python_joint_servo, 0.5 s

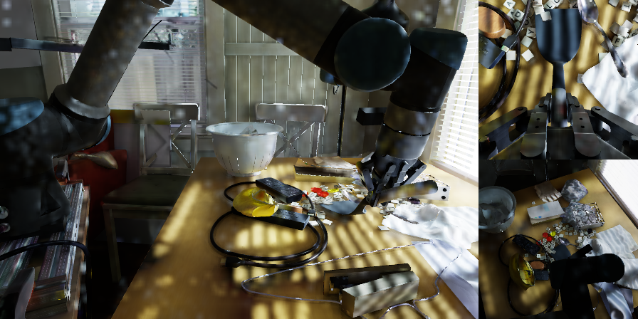R joints -221 -51 82 -114 -75 -117, 640 -286 97, 8 28 -96, 97 -25 1, 18. Camera 165 -668 322, 40 88 -27, 91 -41 0
arm.servo_j([-3.849, -0.894, 1.433, -1.985, -1.308, -2.043])
arm.gripper.move(0.018)

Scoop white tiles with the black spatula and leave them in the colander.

arm.servo_j([-3.897, -0.853, 1.384, -1.884, -1.207, -2.108])
arm.gripper.move(0.000)
